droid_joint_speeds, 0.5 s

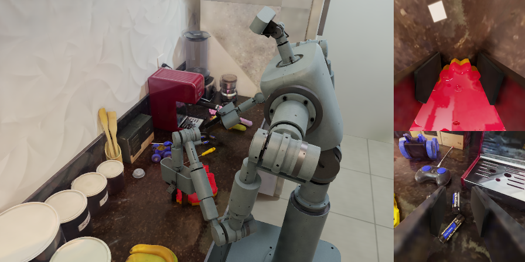R joints 104 -77 -84 -117 44 52 -35, 413 -257 59, 75 40 -53, 47 -88 1, 33. L joints -125 -95 135 -119 -2 127 -119, 360 217 16, 0 0 -100, 96 -29 0, 48. Camera -27 995 948, 31 -77 -56, -93 -37 0

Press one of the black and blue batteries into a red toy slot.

[0.06, -0.05, -0.06, 0.09, -0.06, -0.04, -0.02, 0.65, 0.00, 0.00, 0.00, 0.00, 0.00, 0.00, 0.00, 0.97]
